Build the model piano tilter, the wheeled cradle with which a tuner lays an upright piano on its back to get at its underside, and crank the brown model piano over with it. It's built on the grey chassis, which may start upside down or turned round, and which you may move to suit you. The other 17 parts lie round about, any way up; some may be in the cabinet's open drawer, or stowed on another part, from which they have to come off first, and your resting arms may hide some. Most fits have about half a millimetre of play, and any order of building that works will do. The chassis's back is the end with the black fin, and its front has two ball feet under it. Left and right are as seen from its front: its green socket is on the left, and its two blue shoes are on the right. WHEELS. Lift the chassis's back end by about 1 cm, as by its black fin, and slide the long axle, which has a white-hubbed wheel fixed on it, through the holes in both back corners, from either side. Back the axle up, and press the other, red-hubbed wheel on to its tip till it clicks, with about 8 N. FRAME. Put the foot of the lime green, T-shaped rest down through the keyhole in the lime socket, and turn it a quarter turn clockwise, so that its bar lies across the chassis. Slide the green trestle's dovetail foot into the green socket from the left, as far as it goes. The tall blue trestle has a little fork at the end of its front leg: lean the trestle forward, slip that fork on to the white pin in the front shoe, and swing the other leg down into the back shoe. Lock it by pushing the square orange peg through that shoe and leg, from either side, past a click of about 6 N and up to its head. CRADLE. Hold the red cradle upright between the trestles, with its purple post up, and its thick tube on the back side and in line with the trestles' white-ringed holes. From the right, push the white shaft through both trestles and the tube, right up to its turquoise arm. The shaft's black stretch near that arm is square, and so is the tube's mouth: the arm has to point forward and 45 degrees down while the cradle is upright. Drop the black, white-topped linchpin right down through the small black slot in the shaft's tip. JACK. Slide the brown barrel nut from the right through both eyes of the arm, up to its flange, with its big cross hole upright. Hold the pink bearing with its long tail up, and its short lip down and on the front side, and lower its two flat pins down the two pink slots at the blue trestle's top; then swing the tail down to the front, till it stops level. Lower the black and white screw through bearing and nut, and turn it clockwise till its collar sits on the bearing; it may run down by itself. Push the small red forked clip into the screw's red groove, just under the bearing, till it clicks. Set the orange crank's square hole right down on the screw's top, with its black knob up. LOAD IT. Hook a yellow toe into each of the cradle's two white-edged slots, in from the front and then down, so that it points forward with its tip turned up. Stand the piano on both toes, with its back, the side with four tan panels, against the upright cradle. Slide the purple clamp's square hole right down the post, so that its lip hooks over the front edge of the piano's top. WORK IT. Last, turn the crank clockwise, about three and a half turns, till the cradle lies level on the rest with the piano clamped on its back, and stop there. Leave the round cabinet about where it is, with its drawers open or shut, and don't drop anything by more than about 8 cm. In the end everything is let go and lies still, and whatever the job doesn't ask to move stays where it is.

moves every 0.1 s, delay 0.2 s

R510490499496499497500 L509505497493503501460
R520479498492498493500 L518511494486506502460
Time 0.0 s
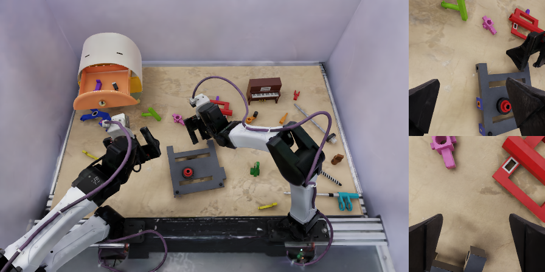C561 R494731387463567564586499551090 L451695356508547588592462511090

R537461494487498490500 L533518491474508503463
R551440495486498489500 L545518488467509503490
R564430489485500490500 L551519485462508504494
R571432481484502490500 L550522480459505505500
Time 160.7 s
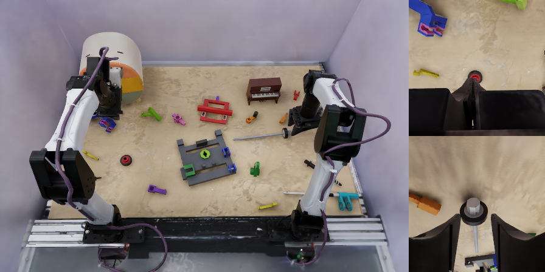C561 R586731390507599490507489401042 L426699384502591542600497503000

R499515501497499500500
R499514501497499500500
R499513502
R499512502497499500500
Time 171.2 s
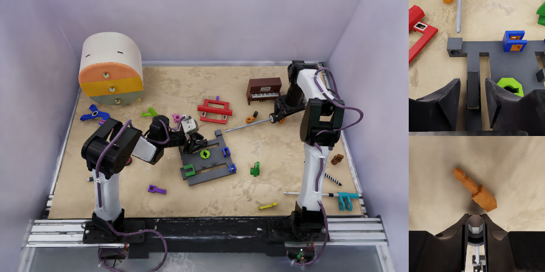C561 R574737408499600494529495404018 L503731375594523524527490404028

L500501500500500500486
L500501500500500500486
L500501500500500500486
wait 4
L500497499503500501490
L500494499506500502490
L500491498508500503490
L500488497510500503490
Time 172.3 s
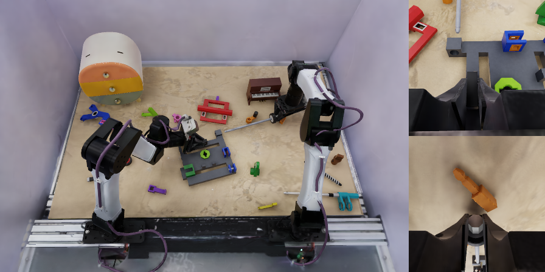C561 R574737408499600494529495404018 L503731375594523524526490404014

L501486496511500504490
L500486497511500504490
L500490497509500503490
L500492498507500502490
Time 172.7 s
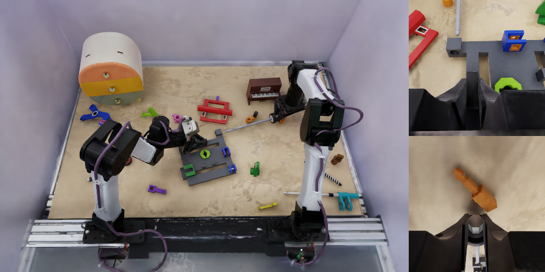C561 R574737408499600494529495404018 L503730375594523525527495404014

L500493499505500502490
L500494499505500502490
L500494499505500502490
L500495499505500502490
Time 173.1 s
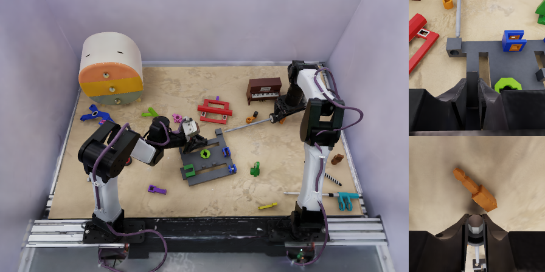C561 R574737408499600494529495404018 L503729374594524525527498404014

L500497500503500501490
hold
hold
hold
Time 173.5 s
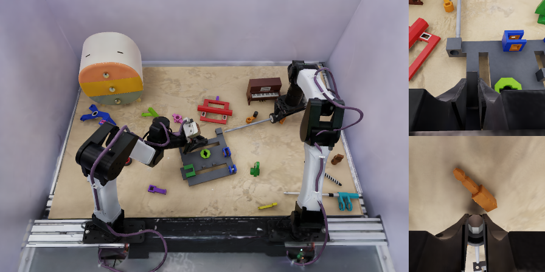C561 R574737408499600494529495404018 L503727374594524526527502404014

R496497499503501502490
R493495498507501504490
R491492498510501504490
R491487505513501505490
R493489511512501504490
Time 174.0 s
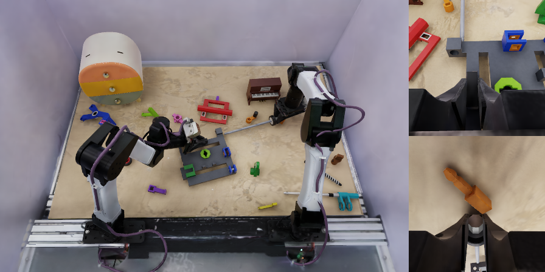C561 R573738405498600494529495404018 L503727374594524526527502404014

R496493514509501503490
R497498512506501502490
R497500508503501501490
R497500506
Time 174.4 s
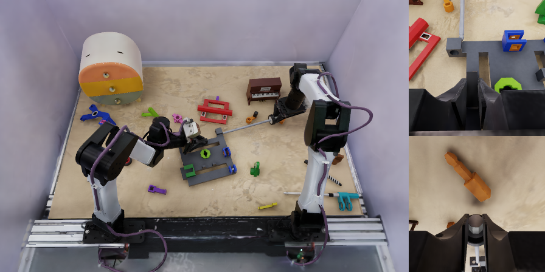C561 R572735405496600503529504404018 L503727374594524526527502404014

R498500505
R499500504
R499500504
R499500503
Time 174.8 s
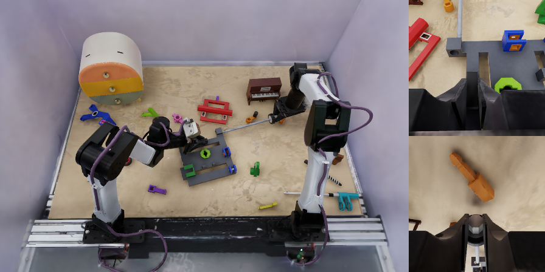C561 R572735406495600504529505404018 L503727374594524526527502404014

hold
hold
hold
hold
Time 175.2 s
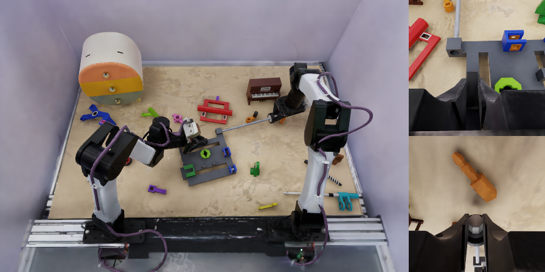C561 R572734407495600505528506404018 L503727374594524526527502404014

R501501501501500500490
R502502502
R502502502
R501502500
R500502499
R500502498
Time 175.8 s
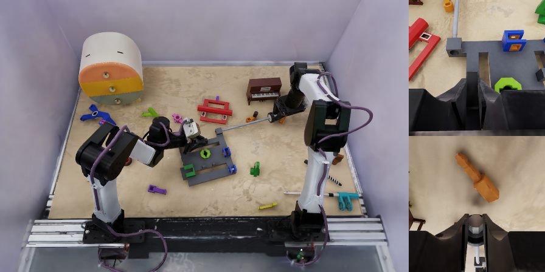C561 R572734407495600506527507404018 L503727374594524526527502404014

R501502498
R501502498
R500502498
R500502498
R500502498
R500502498
R500502498
R500502498
R500502498
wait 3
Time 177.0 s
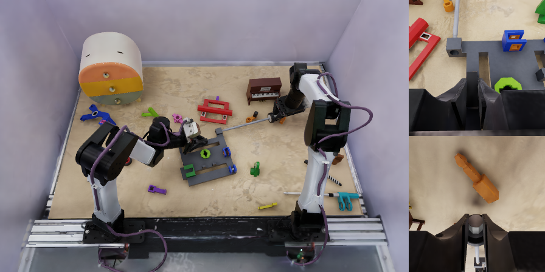C561 R572735407495600506527507404018 L503728374594524526527502404014

hold
R499500499
R497500499
R495500498
R494499498500501499490
R495498499
R494497499
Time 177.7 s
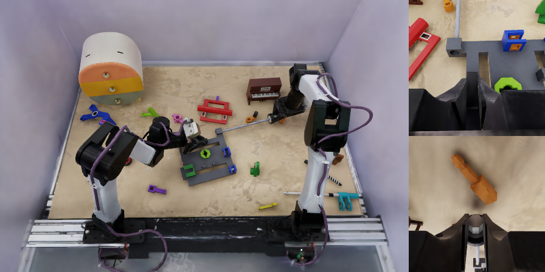C561 R572736406495600505527506404018 L503728374594524526527502404014

R494495501
R495495501
R495494501
R495494501
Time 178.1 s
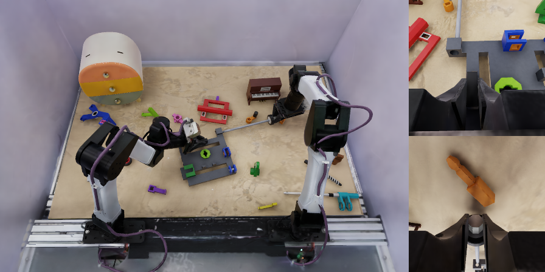C561 R571737406495600504527506404018 L503728374593524526527502404014

R495494501
R495494501
R495494501
R495495500
R495497500
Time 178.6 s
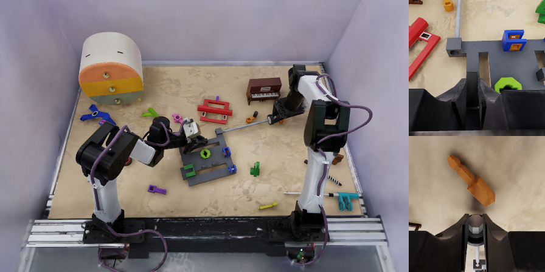C561 R571736406496600505526506404018 L503728374593524526527502404014

R496499499
R496500499
R496500499
R496500499
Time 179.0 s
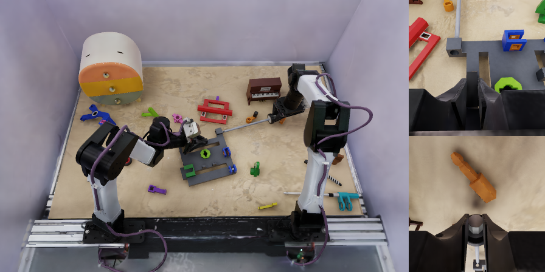C561 R571735406498600506527506404018 L503728374593524526527502404014

R496500499
R496500499
R499500500
R502500500
R505500500500500501490
R506500501
R508500501
R511500502500501500490
R510500502
R510500502
R510500502
R510500502
R510500502
R509500502
R507500502
R507500502
R507501502
R507502501
R506503500
